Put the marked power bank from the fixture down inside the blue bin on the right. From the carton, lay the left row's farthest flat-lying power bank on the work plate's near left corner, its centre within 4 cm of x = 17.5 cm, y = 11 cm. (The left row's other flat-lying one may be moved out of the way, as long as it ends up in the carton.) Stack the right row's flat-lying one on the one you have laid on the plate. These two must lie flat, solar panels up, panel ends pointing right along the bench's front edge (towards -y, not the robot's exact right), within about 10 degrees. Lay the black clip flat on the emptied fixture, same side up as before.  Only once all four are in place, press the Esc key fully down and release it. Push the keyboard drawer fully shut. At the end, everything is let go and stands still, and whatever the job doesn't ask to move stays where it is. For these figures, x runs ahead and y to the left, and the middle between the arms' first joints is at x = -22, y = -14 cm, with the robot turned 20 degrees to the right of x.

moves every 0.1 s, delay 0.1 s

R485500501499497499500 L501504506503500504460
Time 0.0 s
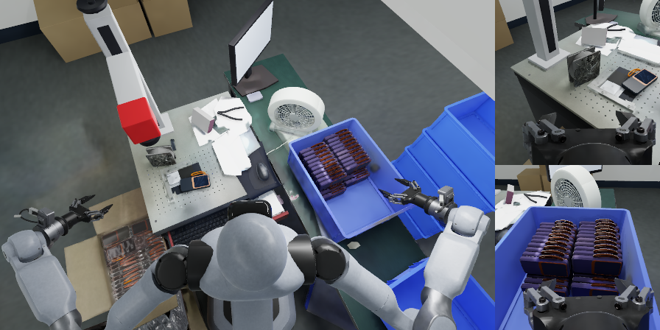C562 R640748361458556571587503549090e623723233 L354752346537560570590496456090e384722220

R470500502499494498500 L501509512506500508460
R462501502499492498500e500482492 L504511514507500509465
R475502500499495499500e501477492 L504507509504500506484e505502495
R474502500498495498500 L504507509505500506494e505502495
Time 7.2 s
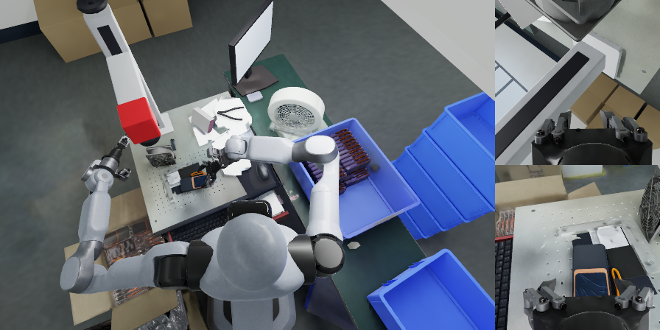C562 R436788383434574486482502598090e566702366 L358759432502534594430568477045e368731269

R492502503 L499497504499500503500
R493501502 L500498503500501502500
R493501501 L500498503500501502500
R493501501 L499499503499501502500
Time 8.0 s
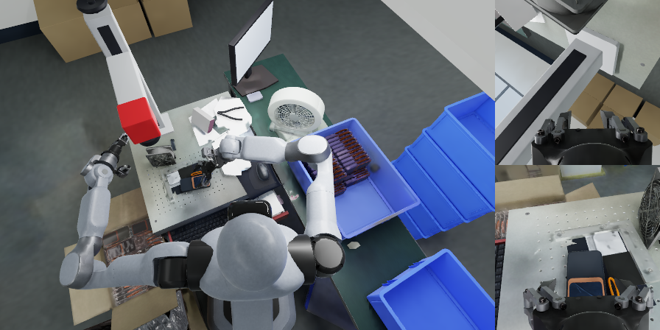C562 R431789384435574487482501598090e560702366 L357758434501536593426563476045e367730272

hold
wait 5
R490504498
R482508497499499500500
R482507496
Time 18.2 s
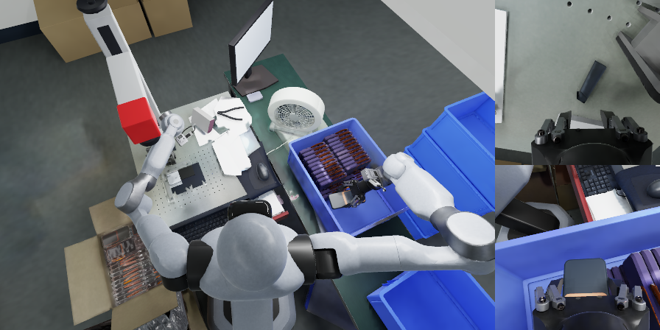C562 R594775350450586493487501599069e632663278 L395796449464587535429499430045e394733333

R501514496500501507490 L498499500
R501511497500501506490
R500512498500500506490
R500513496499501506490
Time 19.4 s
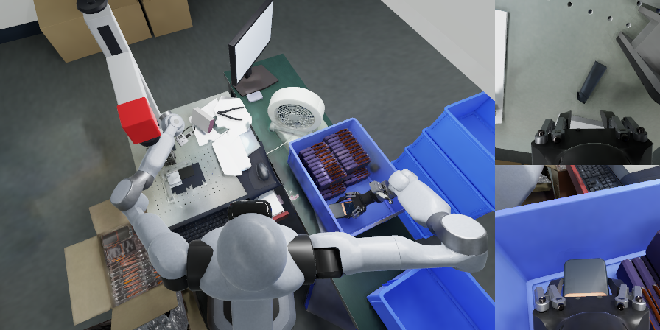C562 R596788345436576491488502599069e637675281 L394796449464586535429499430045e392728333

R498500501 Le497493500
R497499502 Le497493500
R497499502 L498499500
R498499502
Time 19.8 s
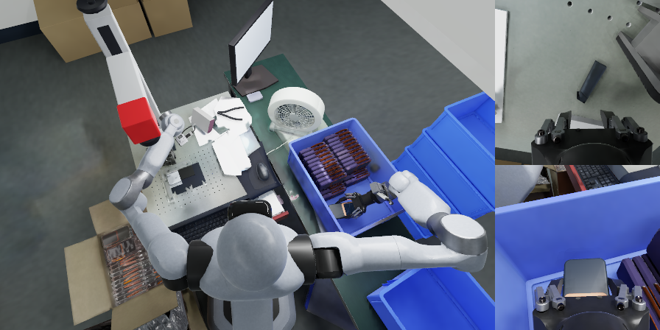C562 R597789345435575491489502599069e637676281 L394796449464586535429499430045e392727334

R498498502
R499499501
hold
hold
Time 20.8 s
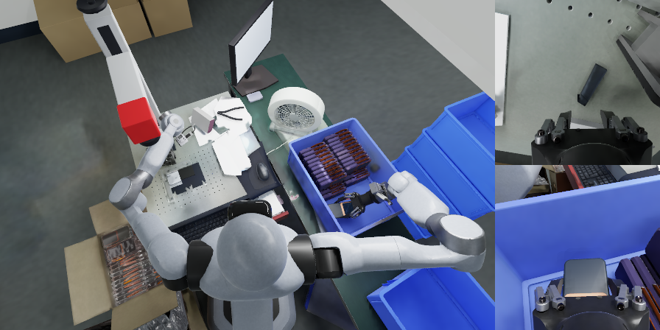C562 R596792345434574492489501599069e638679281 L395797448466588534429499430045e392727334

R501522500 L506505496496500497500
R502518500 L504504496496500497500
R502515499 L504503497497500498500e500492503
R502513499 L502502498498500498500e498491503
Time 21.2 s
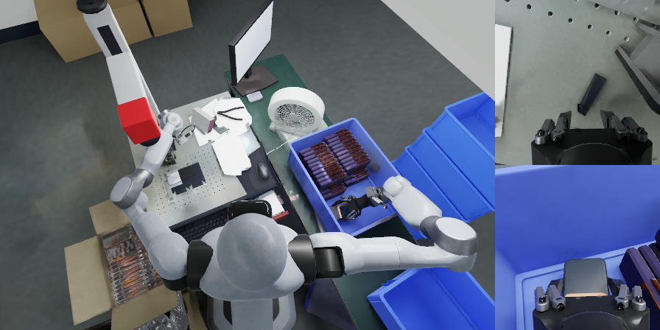C562 R595800345433574492489501599069e639687282 L398799446470591529429499430045e393726335

R502511500 L500501498
R501507500 L497502498
R501505499 L500504499
R502506499 L500506499
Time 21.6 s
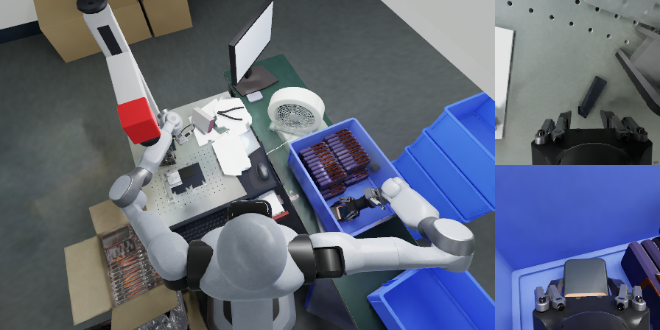C562 R595804345433574492489501599069e640691283 L398800446471592528429499430045e392724335

R502507499 L500507499e500495502
R502506499 L500506499e500494503
R502506499 L497504500
R501506499 L497505500
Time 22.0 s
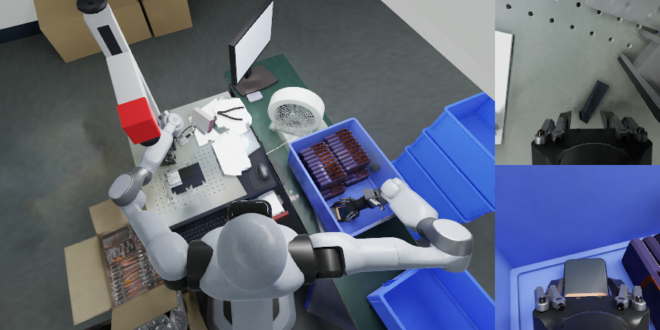C562 R595806345433574492489501599069e640692283 L399802446472592528428499430045e392723335

R501504499499500500517 L498504500499499500460
R502502499499500500517 L500503499499500500460
R502501499500500500515 L501501499500500500467
R501501499500500500505 L501500500500500500484
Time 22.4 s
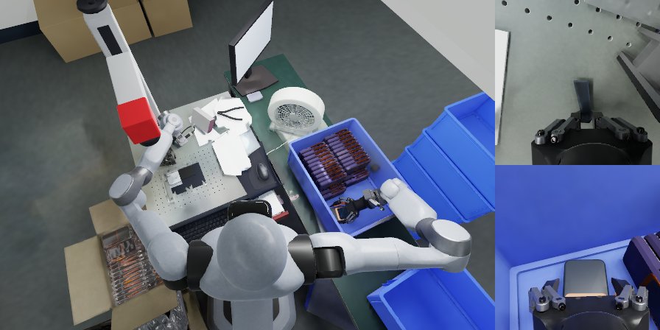C562 R595807345433574491489501599083e640694283 L398803446471592527429499430016e392723336

R501501499 L500501500500500500484
R501501498 L500501500500500500484
hold
hold
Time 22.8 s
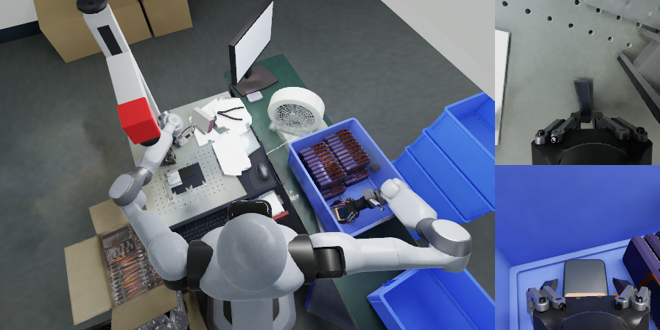C562 R596807345433574491489502599085e640693283 L398803446471592528429499430017e392723335

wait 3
R500487500 L503493503504500504490
R500473500 L505486507509500508490
R500465500 L511486508510501507490
R498464500 L514490507508501505490
R498463499 L516490508508500504490
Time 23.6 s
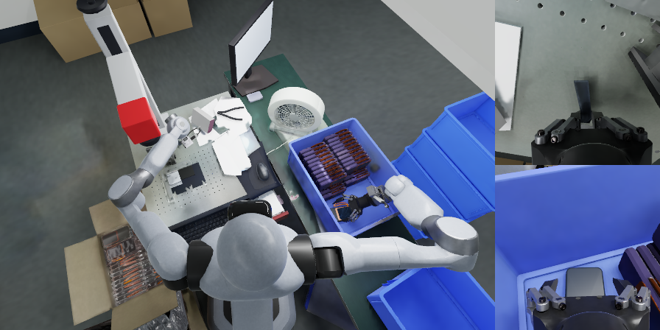C562 R596796345433574492489502599085e639684282 L400798449463585538429501429017e391724334

R499463499 L517490509509500504490
R499463499 L519491508509501504490
R498463500 L518491508509501503490
R498463500 L518491506509500503490
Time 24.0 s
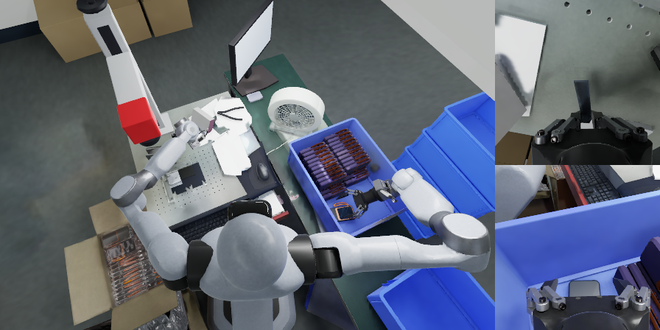C562 R596781345433574491489502599085e636672280 L406793454458577549429506429017e392725335

R499463500 L517492503510500504490
R499463500 L518493501509500504490
R498463501 L519494493504502502490
R498463501 L521493486501504500490
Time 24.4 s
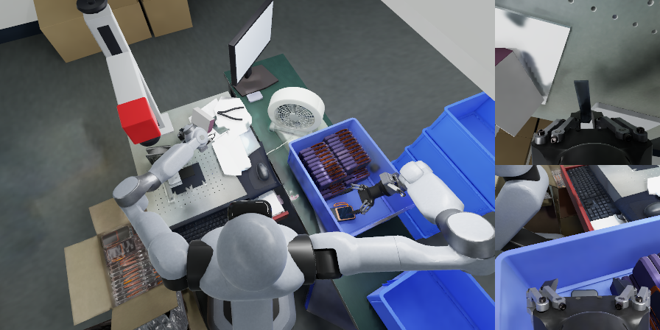C562 R596766345433574491489502599085e632662278 L413789455454568558429512431017e393727334

R499463501 L518492483500504500490
R499478501 L515495476497504500490
R499493501 L515497469496504499490
R498499499 L511498472496504498490
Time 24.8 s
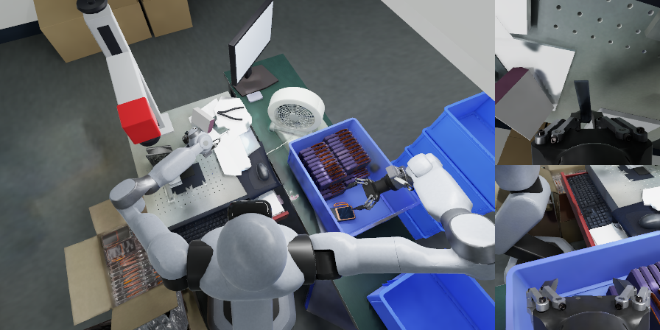C562 R596755345433574491489502599085e629656275 L421787447458569559425511434016e390727332

R498499500 L511498471496504498490
R498499500 L509497467496504498490
L509499470496504498490e486490489
L504501470494504498490e486488489
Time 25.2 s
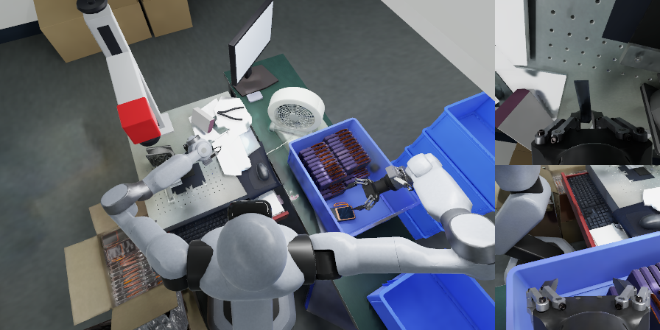C562 R596755345433574491489502599085e629656275 L426787435464574557422510438016e385725327

L500501466493504499490
L497501469494503499490
L495504470492503498490
L489506467490503498490
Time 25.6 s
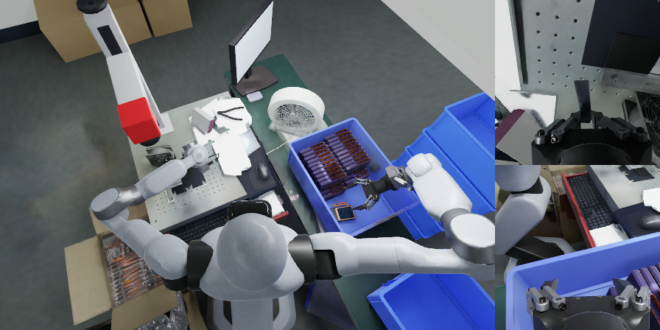C562 R596755345433574491489502599085e629656275 L426788422469580551419506442016e379721321

L486505469490502498490
L485507469490502498490e485484483
L485507472491502498490e486483483
L485505476492502498490
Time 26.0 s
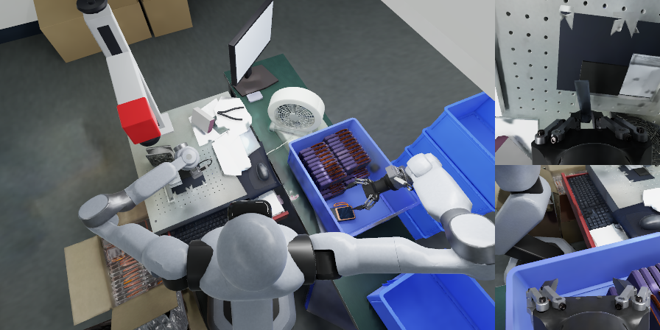C562 R596755345433574491489502599085e629656275 L422792409474588540417501444016e374717314

L489504481494501499490
L492507489497500500490
L496511493
L497513494498500500490
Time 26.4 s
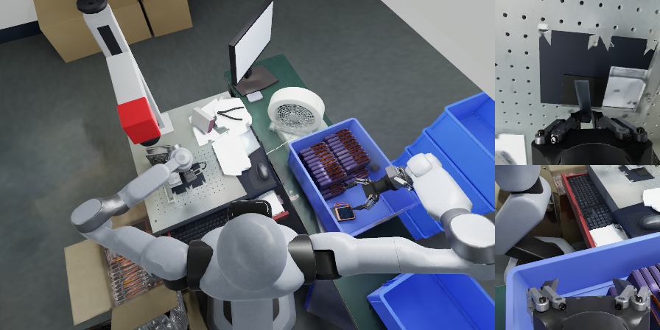C562 R596755345433574491489502599085e629656275 L419794402476591534416499445016e371714310

L497511495e498494499
L497508497e498492500
L495505498499500500490
L496505499
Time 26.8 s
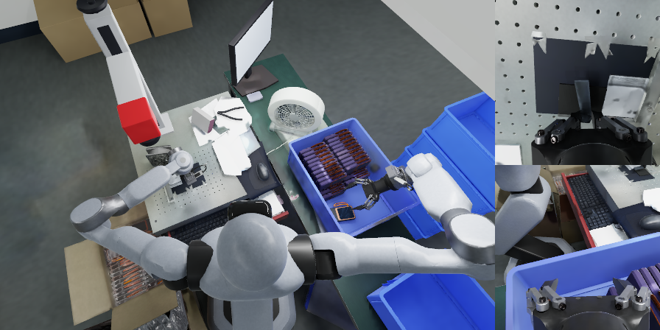C562 R596755345433574491489502599085e629656275 L419799400477592533416498446016e371714310

L497505500
L497505499
L498505499
L498505500
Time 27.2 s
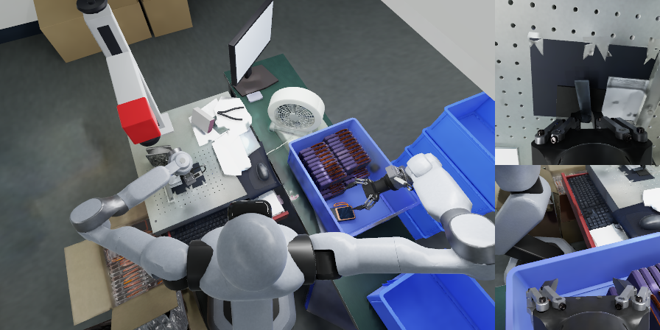C562 R596755345433574491489502599085e629656275 L418800400477592532416498446016e370714310

L498503500
Le500495502
Le500494502
hold
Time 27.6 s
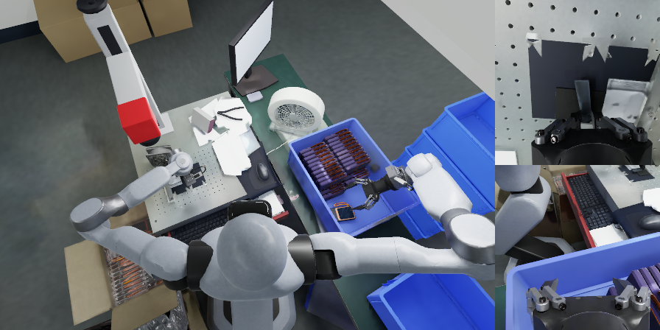C562 R596755345433574491489502599085e629656275 L418801400477592532416498446016e370713310

hold
hold
L500500500500500500524
L500500500500500500524
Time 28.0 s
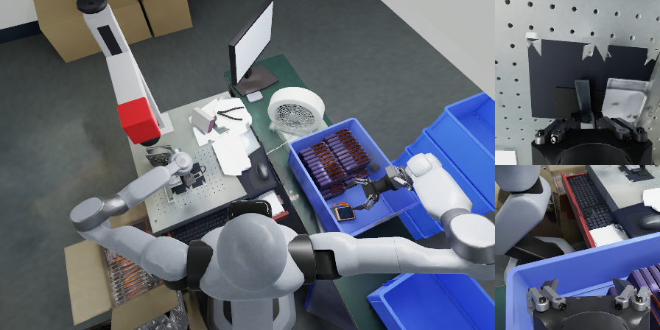C562 R596755345433574491489502599085e629656275 L418801400477592532416498446018e370713310

L500500500500500500520
L500500500500500500506
hold
hold
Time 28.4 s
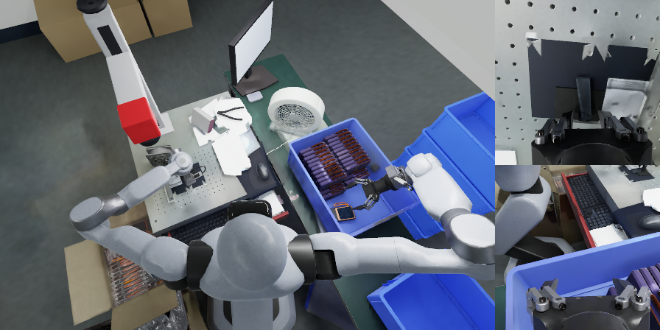C562 R596755345433574491489502599085e629656275 L418801400477592532416498446039e370712310

hold
L500484500
L500468500
L487473495503496498461
L475490487504492496461
L467500480503490496473
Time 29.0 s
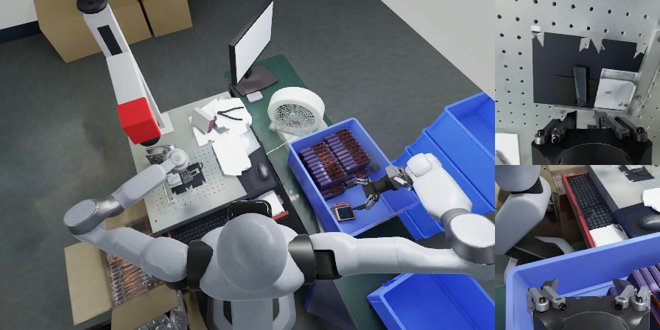C562 R596755345433574491489502599085e629656275 L414793399478592533418501442017e368709306

L482499488502495498492
L482499488502495498500
L477499485504492496500
L467499480503490496500
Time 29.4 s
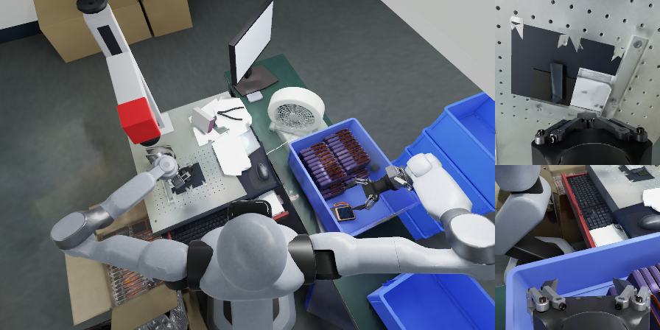C562 R596755345433574491489502599085e629656275 L405793393478591535425507434000e364706294

L482499487502495498500
L481499489502494498500
L476499485503492496500
L466499481504490496500
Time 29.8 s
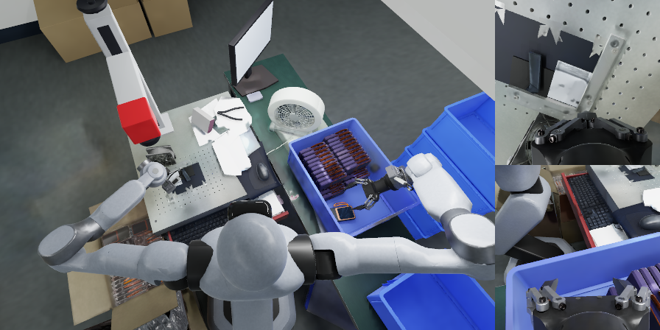C562 R596755345433574491489502599085e629656275 L395792387479591536433514427000e362703283

L481500487502494498500
L482502486501494498500
L476502484503492496500
L466503479503489496500
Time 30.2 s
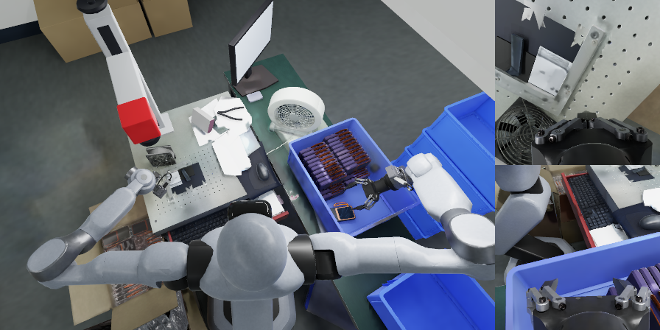C562 R596755345433574491489502599085e629656275 L385792382479590538443520421000e361699272

L480502486501494498500
L481504487502494498500
L476506484504491496500
L467509478503489496500
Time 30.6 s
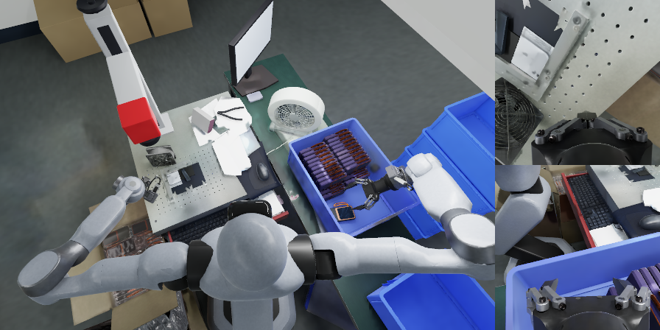C562 R596755345433574491489502599085e629656275 L376793376479589540453527416000e362694263

L480506486501494498500e503485489
L480508486501494498500e503485493
L476510485502492497500
L466513479501489496500
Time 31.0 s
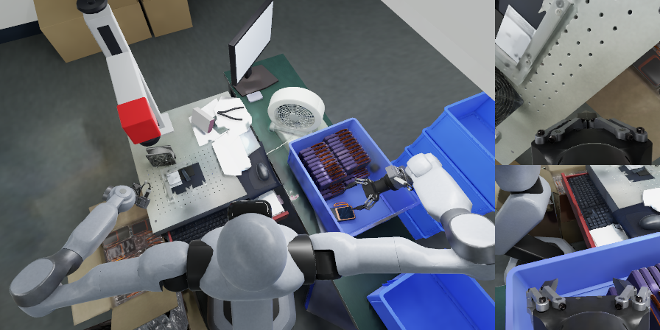C562 R596755345433574491489502599085e629656275 L367795370479589541464533412000e363689257

L480509486501493497500
L480510486500494498500
L479515484500492496500
L470518479499490496500
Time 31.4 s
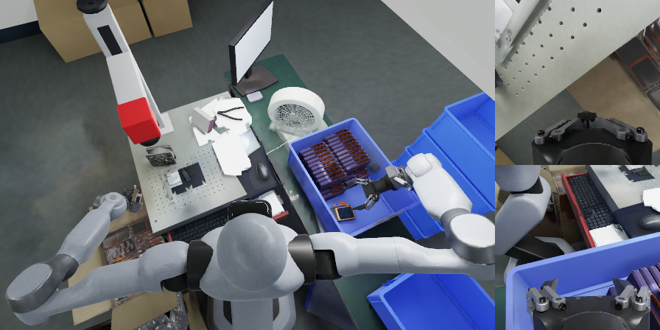C562 R596755345433574491489502599085e629656275 L358800365479589541477536410000e364686253

L481512487499494498500
L482513488499495498500e500494503
L480518486500493496500e500494505
L473523481499491496500
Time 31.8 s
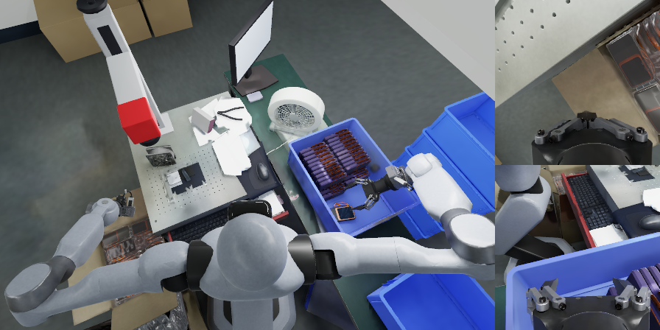C562 R596755345433574491489502599085e629656275 L349805359480590539488537408000e365684253

L483515487499494497500
L485516488500495497500
L483521487500493496500
L477527481499491496500
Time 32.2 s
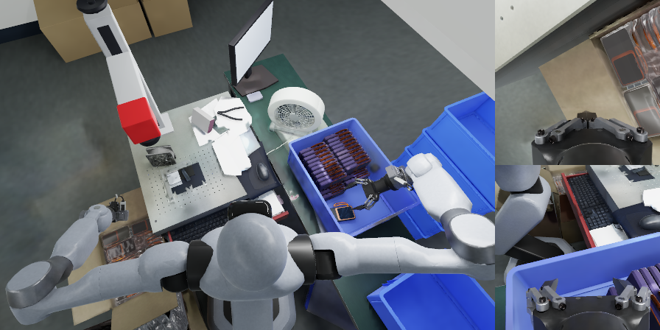C562 R596755345433574491489502599085e629656275 L341812354481591537499538407000e364684254

L486516489500495498500
L486517488499495497500
L483522487500493495500
L476527482499491496500
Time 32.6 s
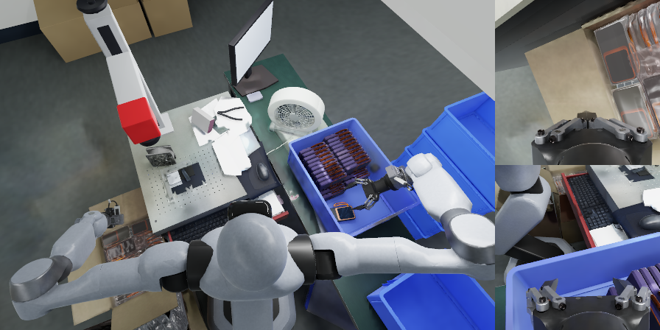C562 R596755345433574491489502599085e629656275 L335820349483592536511538408000e364686257

L485517487499495498500
L486516489499495498500
L482521487500493496500
L477526483500492496500
